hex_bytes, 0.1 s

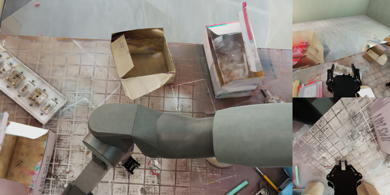R -54 933 161, 0 100 0, -76 0 65, 13. L -326 736 351, 30 56 77, 94 -2 -35, 70. Camera 949, 0 95 31, 100 0 0

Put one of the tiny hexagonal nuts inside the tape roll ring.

7FE80382A800800800D52800800800800800800000
